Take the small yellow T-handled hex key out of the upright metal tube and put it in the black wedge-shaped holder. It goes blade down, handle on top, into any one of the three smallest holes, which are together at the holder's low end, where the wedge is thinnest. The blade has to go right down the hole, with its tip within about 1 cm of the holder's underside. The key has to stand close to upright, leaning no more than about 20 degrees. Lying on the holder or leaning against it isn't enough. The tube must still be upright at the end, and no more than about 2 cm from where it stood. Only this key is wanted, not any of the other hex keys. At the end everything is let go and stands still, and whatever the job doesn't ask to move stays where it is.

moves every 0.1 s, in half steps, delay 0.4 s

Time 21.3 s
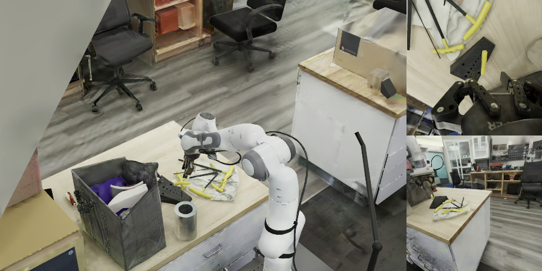C536 R484917736472596503508506401055e566814641

R499498504
R497500503
R497500503
hold
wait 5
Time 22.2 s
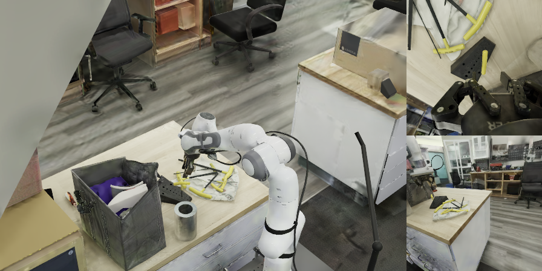C536 R484917736472596504508506401055e566814641

hold
hold
hold
hold
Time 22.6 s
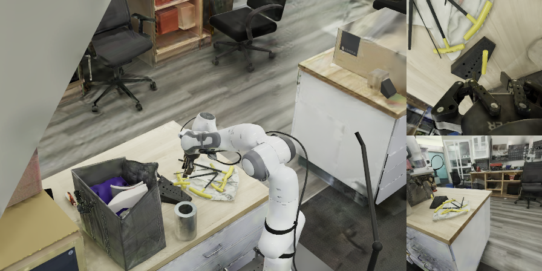C536 R484917736472596504508506401055e566814641

hold
hold
hold
hold
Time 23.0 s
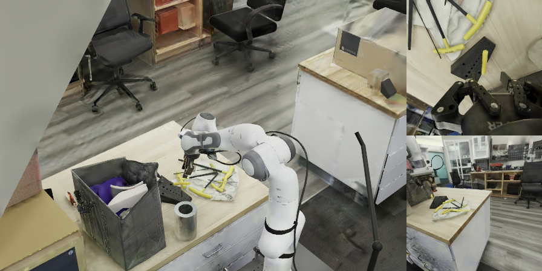C536 R484917736472596504508506401055e566814641

hold
hold
hold
hold
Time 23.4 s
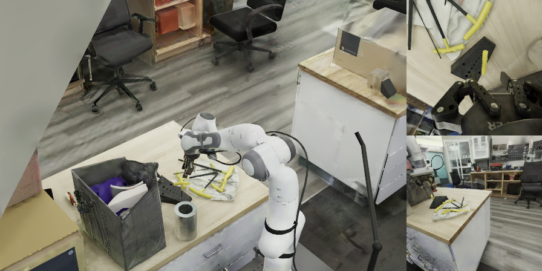C536 R484917736472596504508506401055e566814641

done
